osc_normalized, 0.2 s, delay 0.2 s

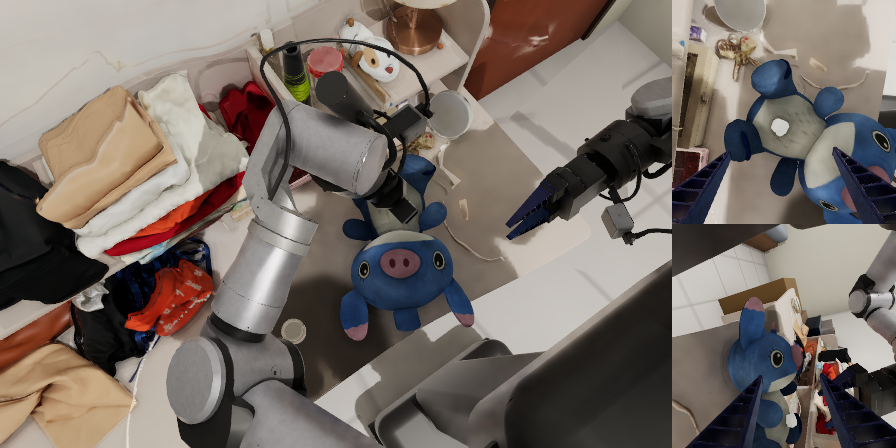R 198 -131 193, -9 96 -26, 23 28 93, 59. L 375 -5 194, 1 -47 -88, -99 -11 4, 103. Camera 172 228 854, 27 -18 -94, -55 -83 0

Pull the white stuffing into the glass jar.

[0.000, 0.000, 0.000, 0.000, 0.000, 0.000, -0.16, 0.004, 0.003, 0.000, 0.015, -0.005, 0.004, -1.00]
